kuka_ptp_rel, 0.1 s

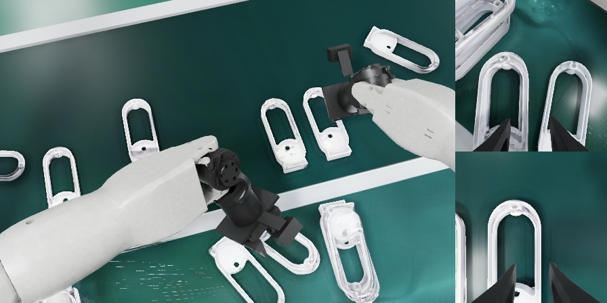R joints -42 -56 65 83 -97 -41 -32, 657 -365 52, 41 0 -91, 2 -100 0, 30. L joints 59 22 -90 -91 7 9 71, 397 -135 97, -44 -34 -83, -62 79 0, 36. Camera 166 -3 1008, 42 -11 -90, -25 -97 0

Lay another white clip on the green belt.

R: PTP_REL {A1 0.64, A2 -2.07, A3 -0.84, A4 3.51, A5 0.10, A6 2.26, A7 -0.80}
R: GRIP(35.9)
L: PTP_REL {A1 -0.73, A2 -0.49, A3 -0.41, A4 1.22, A5 -0.17, A6 -1.16, A7 -0.50}
L: GRIP(36.1)
